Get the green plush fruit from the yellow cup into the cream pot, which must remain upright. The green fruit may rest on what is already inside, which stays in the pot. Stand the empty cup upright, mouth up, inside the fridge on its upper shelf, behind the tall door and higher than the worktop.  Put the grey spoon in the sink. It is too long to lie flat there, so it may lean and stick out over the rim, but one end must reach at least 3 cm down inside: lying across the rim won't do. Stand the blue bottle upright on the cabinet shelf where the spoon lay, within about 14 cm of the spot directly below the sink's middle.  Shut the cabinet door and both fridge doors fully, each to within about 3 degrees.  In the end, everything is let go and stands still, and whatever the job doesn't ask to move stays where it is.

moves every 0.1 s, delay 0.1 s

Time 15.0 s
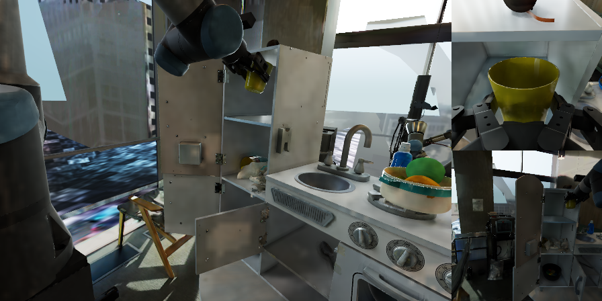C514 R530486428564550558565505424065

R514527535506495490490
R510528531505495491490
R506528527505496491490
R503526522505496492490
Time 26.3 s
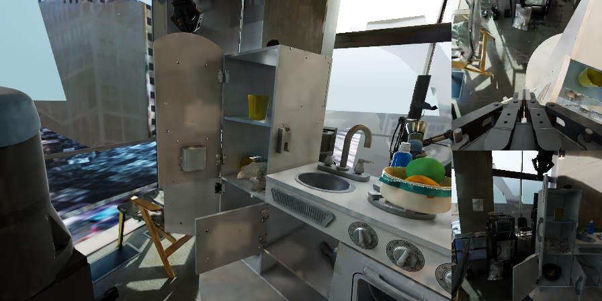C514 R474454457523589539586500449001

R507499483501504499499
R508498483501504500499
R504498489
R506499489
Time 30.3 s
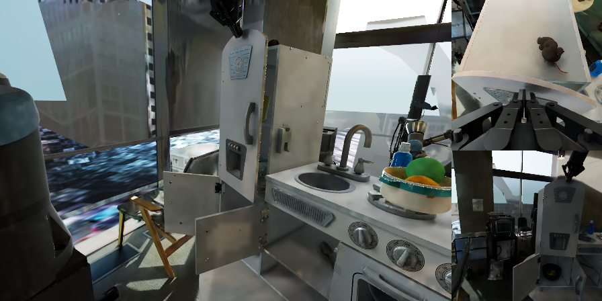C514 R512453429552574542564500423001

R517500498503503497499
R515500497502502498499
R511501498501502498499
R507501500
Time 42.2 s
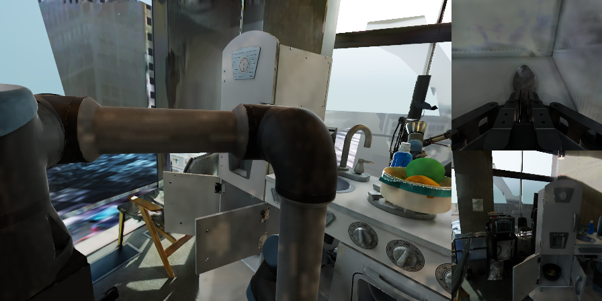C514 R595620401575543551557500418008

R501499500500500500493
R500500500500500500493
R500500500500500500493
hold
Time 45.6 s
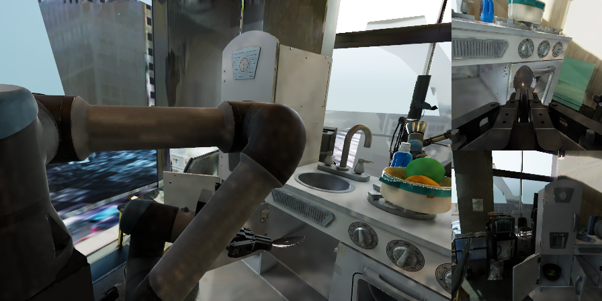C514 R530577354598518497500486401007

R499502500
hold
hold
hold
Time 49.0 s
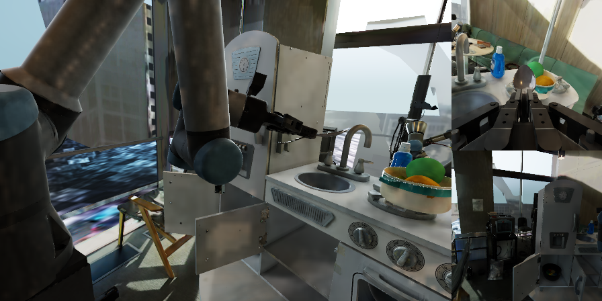C514 R554519372596528499505480402007

R525532525496491515493
R527537527496489517493
R527539528496488519493
R524541528497487520493
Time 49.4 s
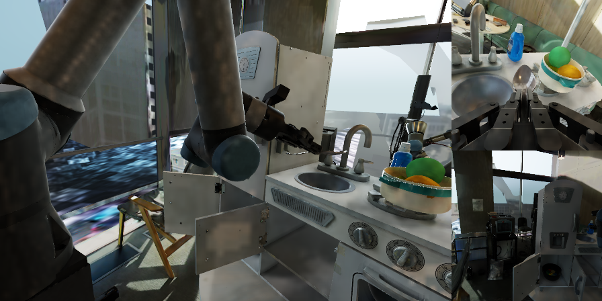C514 R563530381589546509521477405007

R521541527499488522493
R517539525500488521493
R513536522501489521493
R509530520502490519493
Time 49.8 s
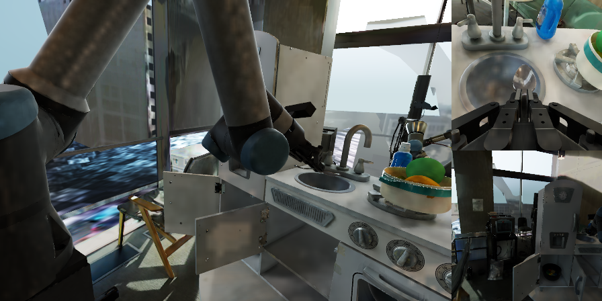C514 R569545390571568520541484410007

R506525516503492518493
R503519513503493515493
R502514509502495512493
R501508505501497507493
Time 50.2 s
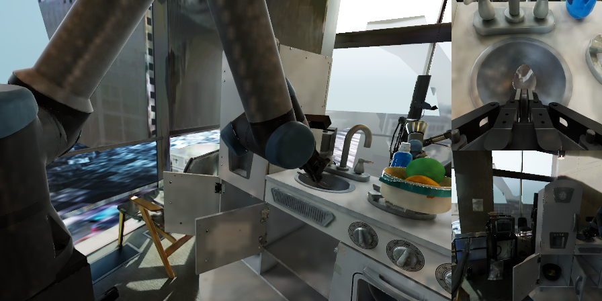C514 R571554396552580529552497415007

R502503502501499503493
hold
hold
hold
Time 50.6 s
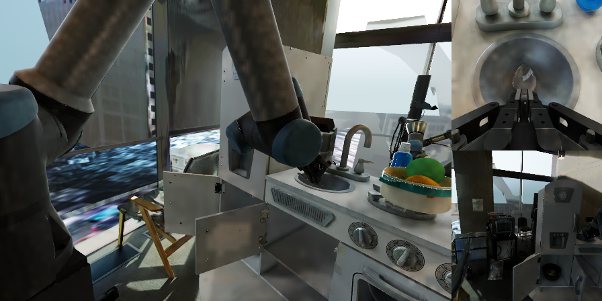C514 R571555397548582531554500416007

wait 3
R501504500
R502508501
R503509502
R503508502
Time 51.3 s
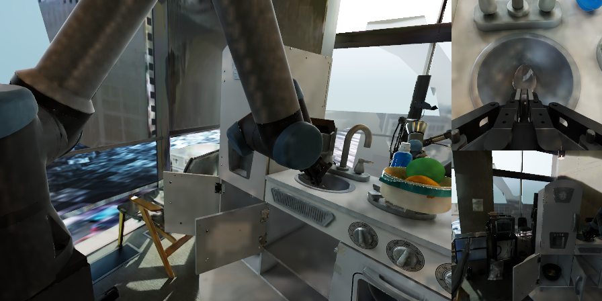C514 R572556397548582531554500416007

R501505502
R500505501
R499503501
R500502500
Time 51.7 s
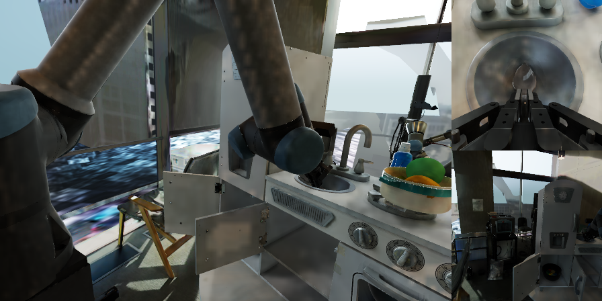C514 R572558398548582531554500416007

R500501500500500500519
R499500500500500500519
R499500501500500500519
R499500501500500500508
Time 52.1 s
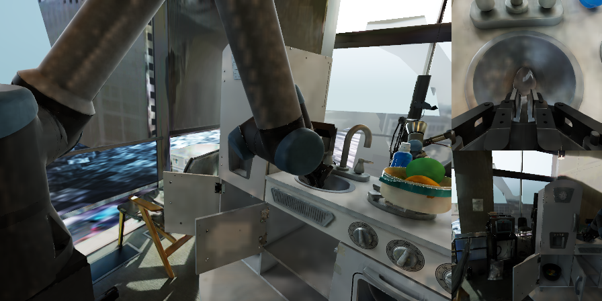C514 R573558397548582531553500416022

R499495500500500500512
R498490499500500500512
R497485499500500500540
R497484499500500500532
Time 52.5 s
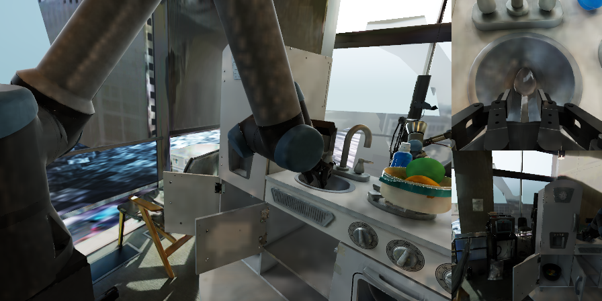C514 R572556397548582531553500415037

R498483499500500500527
R498489499500500500515
R499494499
hold
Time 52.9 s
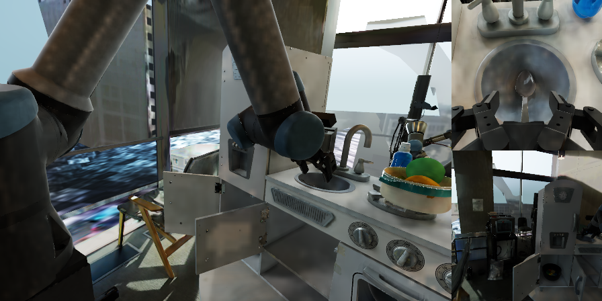C514 R572552397548582531553500415066

hold
hold
hold
hold
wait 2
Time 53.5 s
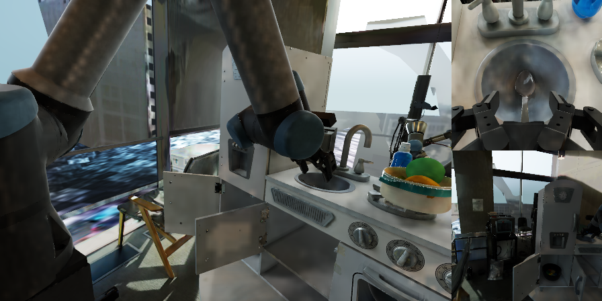C514 R572552397548582531553500415066

hold
R513495502502500498500
R546481504507499493500
R587461504512498485500
R615446497516497479500
R618440488515496477500
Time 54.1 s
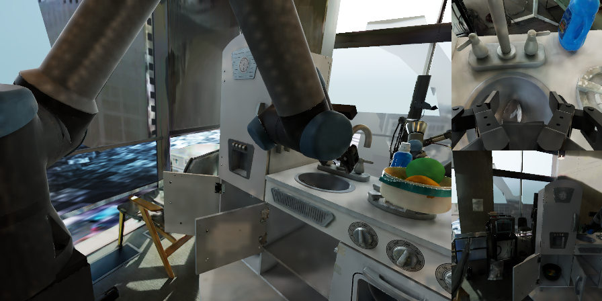C514 R591542398557572539555502416066

R600446481512496479500
R566462484507497485500
R530484491504498492500
R508498498
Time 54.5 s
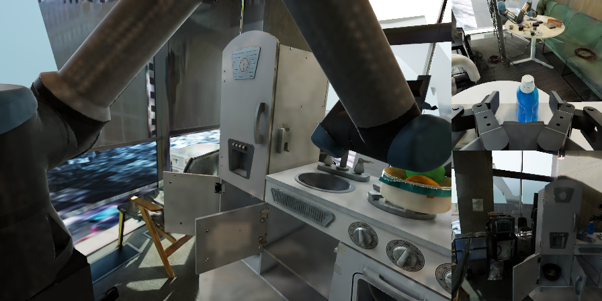C514 R623524393569551551559500419066

R501504500
R500504500
R500504500
hold
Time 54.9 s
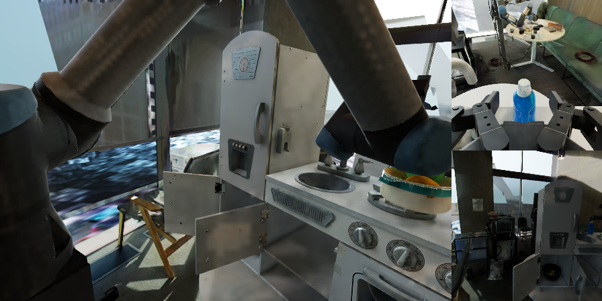C514 R624524392570550552559500420066

hold
hold
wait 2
R509514506
R524542517
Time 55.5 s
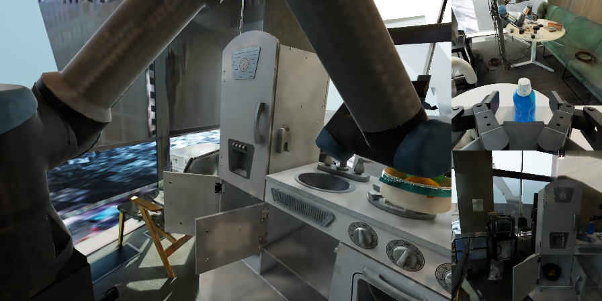C514 R624525393570550552559500420066

R529555522
R518537515
R505512505
hold
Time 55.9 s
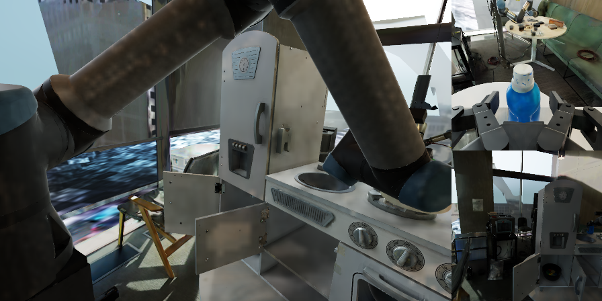C514 R632539398570550552560500420066

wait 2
R493485494499496501500
R477453480497486502500
R458423468497477502500
R457425470499479500500
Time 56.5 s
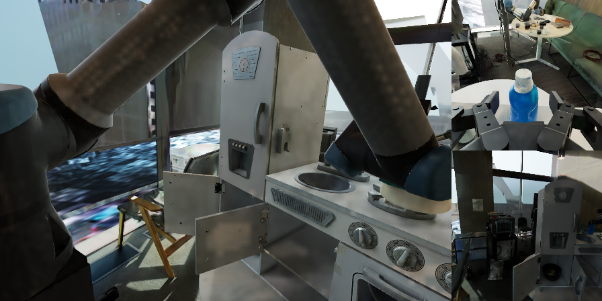C514 R627531394563552557567500426066

R474457484501489499500
R492486495501497499500
R499498499
hold
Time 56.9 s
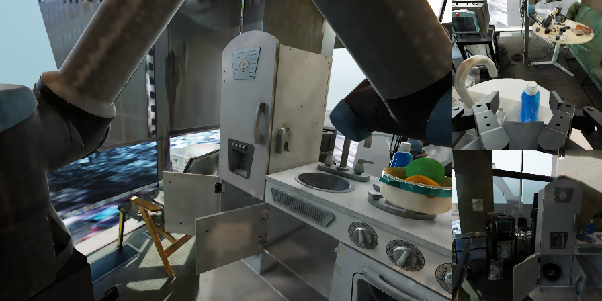C514 R618516389555552566577500436066

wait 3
R501500500499499501500
R504504501498496501500
R508508503497492501500
R512511504497488501500
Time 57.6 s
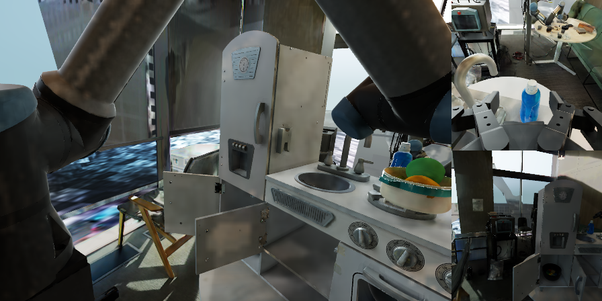C514 R619517389552553567579500438066

R515514504496485502500
R517516504497483502500
R517516504498481502500
R516514504500481501500
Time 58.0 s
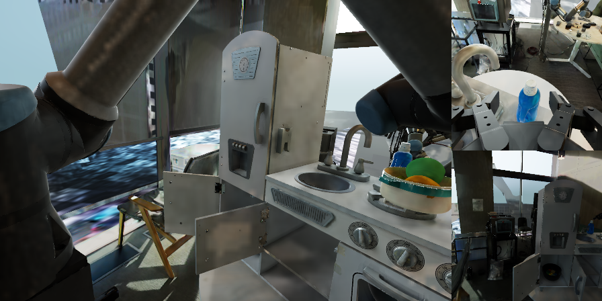C514 R624521390538557573589499454066

R515511503501481501500
R514509502503482500500
R513506501504484500500
R511503501505487499500
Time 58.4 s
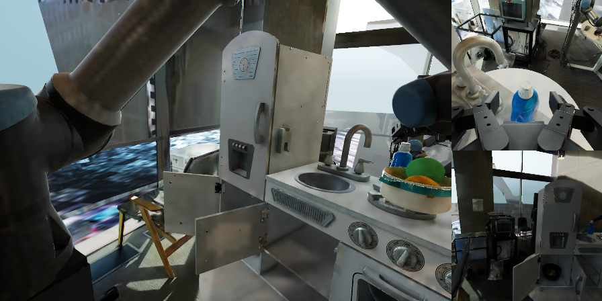C514 R629524391519556581597501476066

R509502500505489499500
R507501500505492499500
R505501499503495499500
R503502500
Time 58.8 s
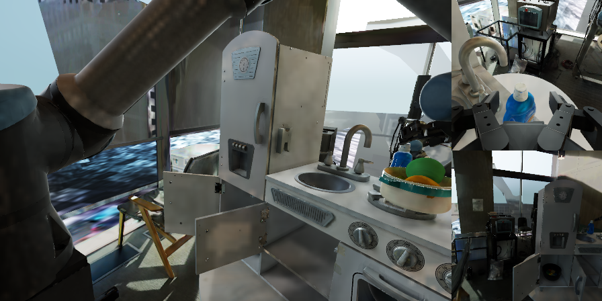C514 R632524391509551586599500489066

R502503500
R501503500
R501503500
R501503500
R500502500
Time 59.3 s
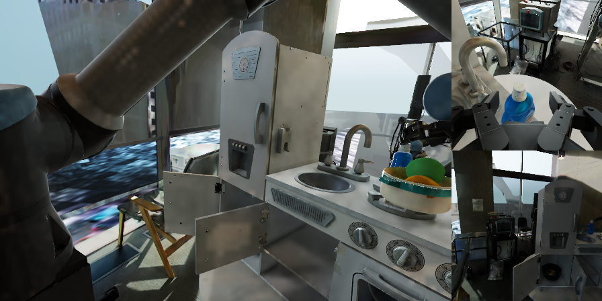C514 R632524391509550586600500490066

hold
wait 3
R499500500500501500500
R496500500498504501500
R491499499496509502500
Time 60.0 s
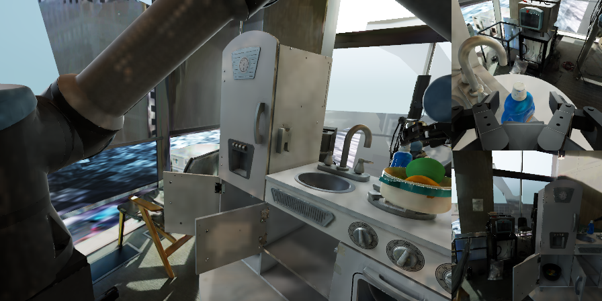C514 R632525391509550586599500489066

R487496498494513503500
R484492497494516503500
R482489496495519503500
R481486496497520502500
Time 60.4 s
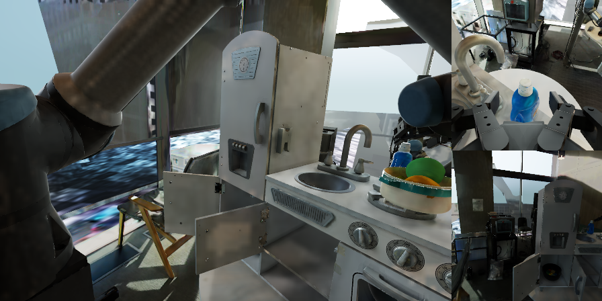C514 R628524390521556580596502473066

R481485496499519501500
R484486496500515500500
R489489497500510500500
R495493499500505500500
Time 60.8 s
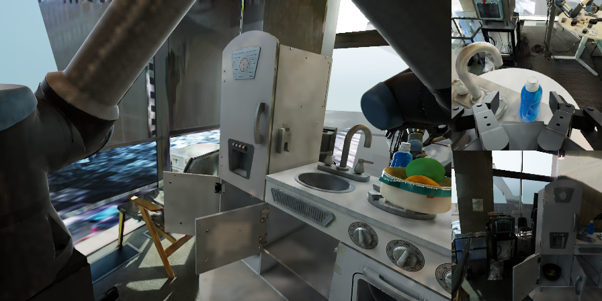C514 R622520388537558573588503453066

R498496501
R499497502
R499498501
R499498501
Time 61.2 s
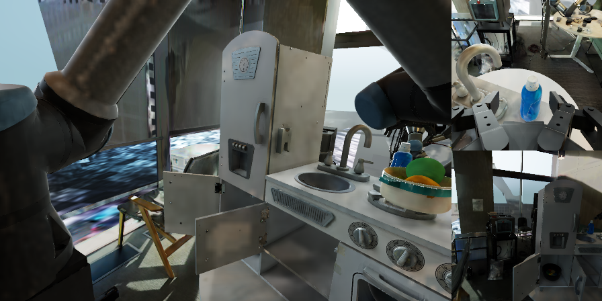C514 R621519388539558571587503450066

R499498501
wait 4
R501502501500501500500
R502508503498506500500
R504516507496513500500
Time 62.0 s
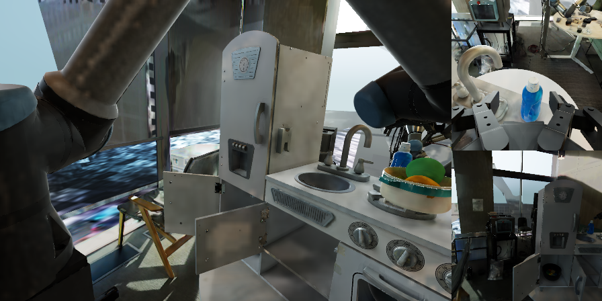C514 R621519389540558571586503449066

R504521509495521500500
R505521510497526498500
R503515508500529496500
R501509507503529494500
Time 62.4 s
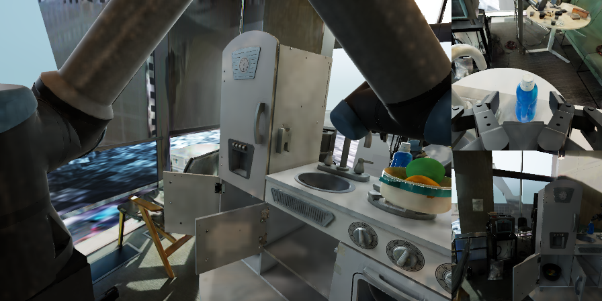C514 R623524391558560555570498429066

R498503504506527494500
R496501502507522494500
R496501501506514496500
R497503501503506498500
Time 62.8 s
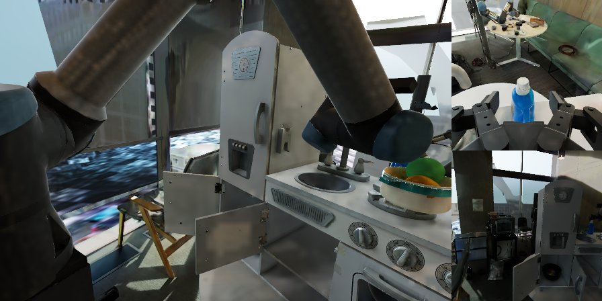C514 R622523393577551538544499410066

R499505500
R500506500
R500506500
R500506500
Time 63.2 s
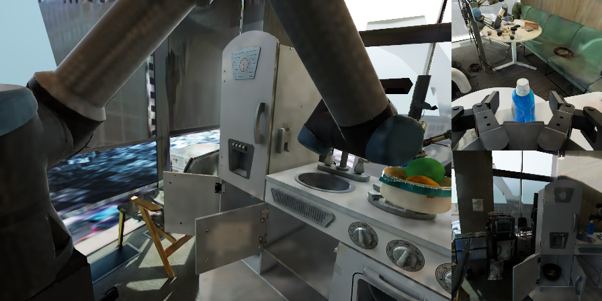C514 R622523393579549536541500409066

R500504500
R500502500
hold
hold
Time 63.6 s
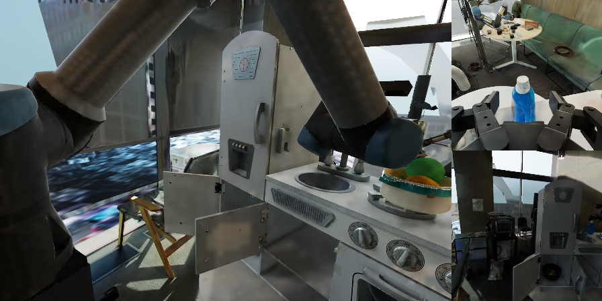C514 R622524393579550536541500409066

hold
R510514505500498500500
R527542513500494500500
R533555516500493500500
R522537510500495500500
R507511502
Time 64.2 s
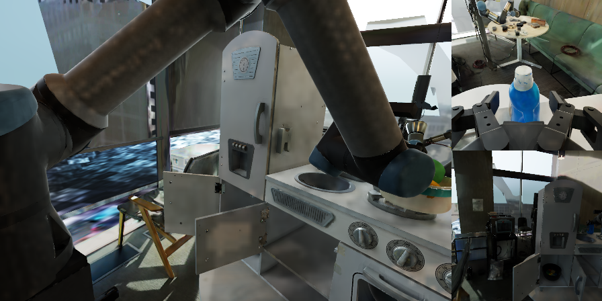C514 R630538397576550541547500412066

hold
R501498499
R500498499
R500498499
R500498500
R501498500
R501498500
R501498500
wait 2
R499492497498495501500
R494475491496484504500
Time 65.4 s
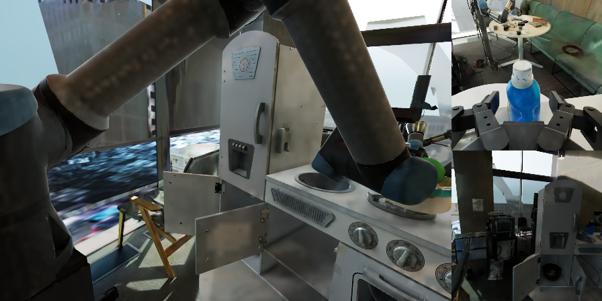C514 R631539397576550542548500412066

R487458484495474506500
R484457484498476505500
R490475491500487502500
R496493497500497500500
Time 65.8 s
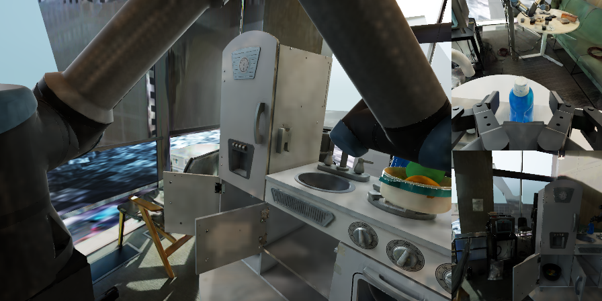C514 R627526393560556557569500427066

hold
R499502500
R499502501
R499502501
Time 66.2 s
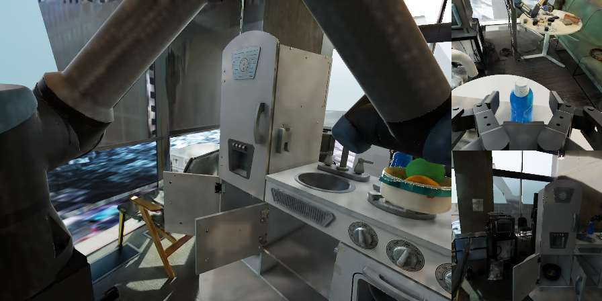C514 R626525392560556558570500428066

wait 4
R498501500501502499500
R495499500502508497500
R491497500504513496500
R491497500504512496500
R494497500503506498500
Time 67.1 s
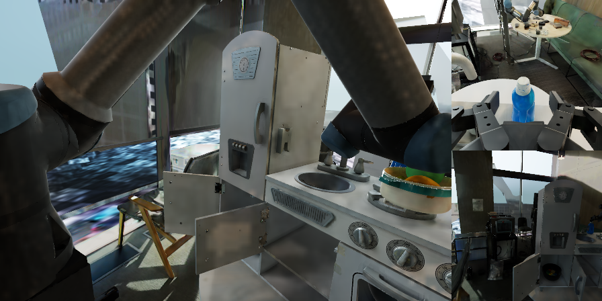C514 R624525392567552553562500422066

R498498500
hold
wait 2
R509513505500503500500
R524541516500506500500
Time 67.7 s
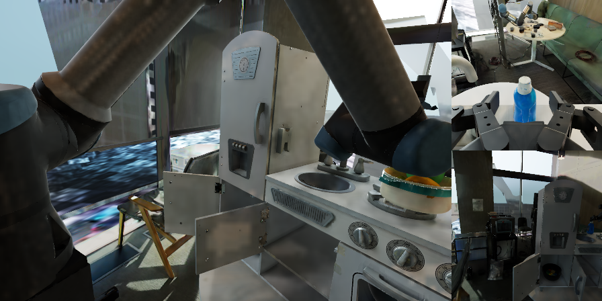C514 R623525392570550551559500419066

R529555521500508500500
R519539515500505500500
R505513505
hold
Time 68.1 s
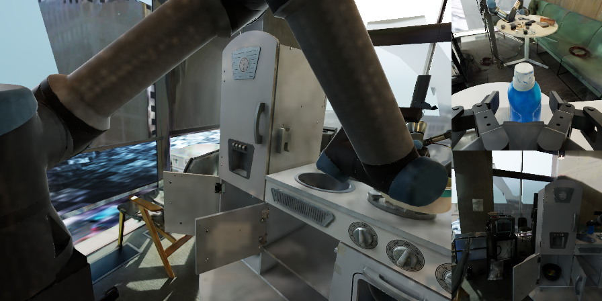C514 R631539398573550546553500415066

hold
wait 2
R501499500500500500460
R501500500500500500460
R501500500500500500460
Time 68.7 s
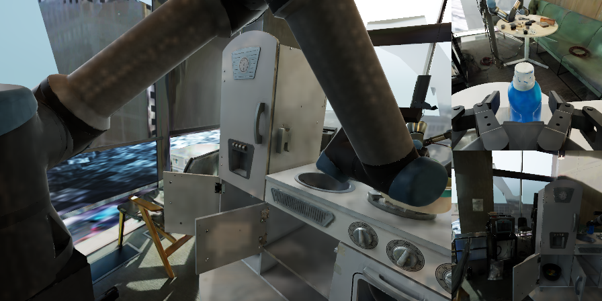C514 R631539398573550546553500415057

R500500500500500499460
R500500500500500500461
R500501500500500500461
R500502500500500500461
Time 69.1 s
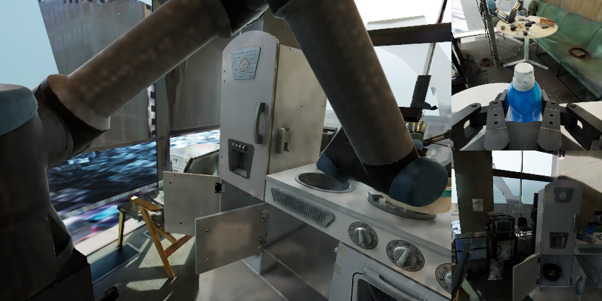C514 R631539398573550546553500415038

hold
hold
hold
hold
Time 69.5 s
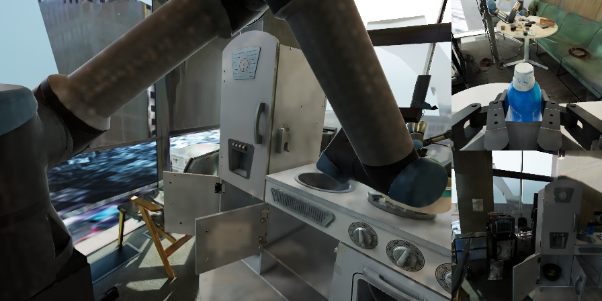C514 R631539398573550546553500415038

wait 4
R497496499
R490485496
R478468492
R465451488500501500490
R452439484500502499490
R440434481
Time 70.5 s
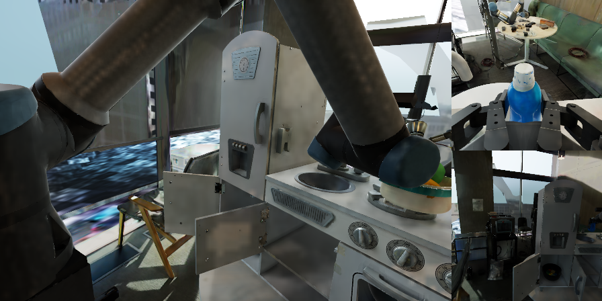C514 R622528395573550546553500415038

R429433478500502498490
R420438477
R414445476500503498490
R413455477500503498490
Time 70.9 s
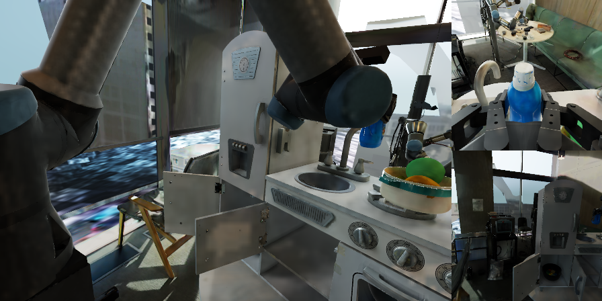C514 R596506388575549544551499414038

R415465478500503498490
R422474481
R433483483
R448490488500501499490
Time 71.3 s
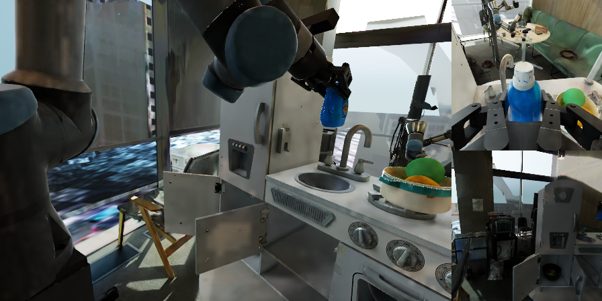C514 R567495380577548542548498413038

R467494492
R485497497
R496498499
hold
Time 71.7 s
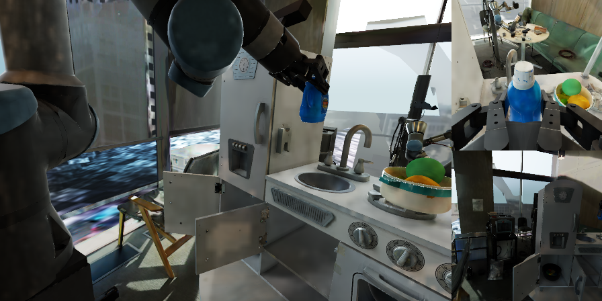C514 R556493378578548541548498412038

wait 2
R501504499
R504518496499500502490
R507539491497501504490
R509561487495501507490
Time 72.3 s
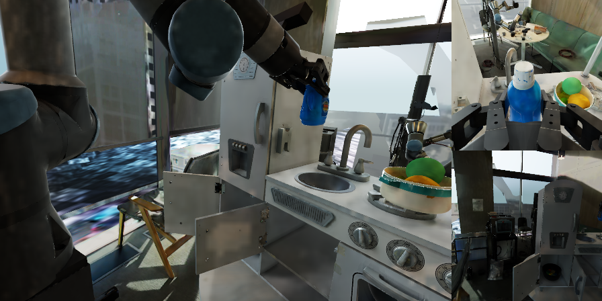C514 R556497377577549541548498412038

R507579483495501508490
R503591479495501510490
R495599476494501511490
R486602474494500512490
